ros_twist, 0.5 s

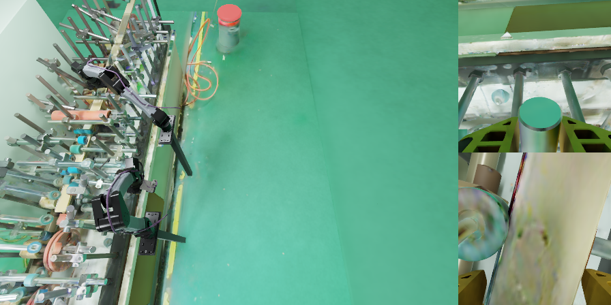R 477 -609 921, 16 -36 -92, -96 -28 -6, 66. L 102 81 898, 26 1 -97, 4 100 2, 24. Camera -406 389 2034, 1 -42 -91, -100 -2 0

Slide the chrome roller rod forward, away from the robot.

right_twist: {linear: {x: 0.001, y: 0.071, z: -0.006}, angular: {x: 0.06, y: 0.03, z: 0.00}}
right_gripper: {position: 0.040}
left_twist: {linear: {x: 0.000, y: 0.000, z: 0.000}, angular: {x: 0.00, y: 0.00, z: 0.00}}
left_gripper: {position: 0.000}
